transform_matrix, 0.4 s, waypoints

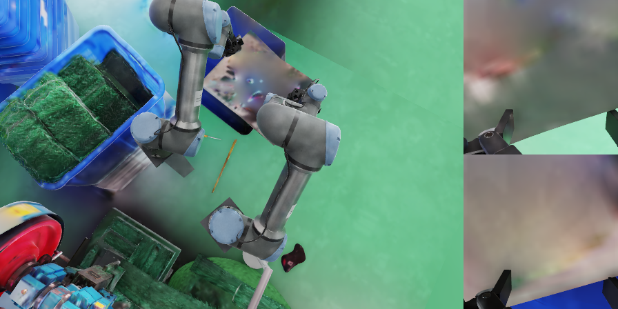R -585 -438 540, -15 5 -99, 95 -28 -16, 88. L -573 54 539, 16 -4 -99, -95 27 -17, 88. Camera -30 224 1959, -14 -16 -98, -76 64 0
right matrix: 0.280 0.948 -0.153 -0.585 0.960 -0.275 0.048 -0.438 0.004 -0.160 -0.987 0.540; gripper: 0.088
left matrix: -0.277 -0.947 0.162 -0.573 -0.961 0.273 -0.042 0.054 -0.004 -0.167 -0.986 0.539; gripper: 0.088

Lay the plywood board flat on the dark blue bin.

right matrix: 0.298 0.942 -0.153 -0.613 0.954 -0.291 0.065 -0.513 0.017 -0.165 -0.986 0.536; gripper: 0.087
left matrix: -0.288 -0.944 0.159 -0.592 -0.957 0.283 -0.059 -0.035 0.011 -0.169 -0.985 0.540
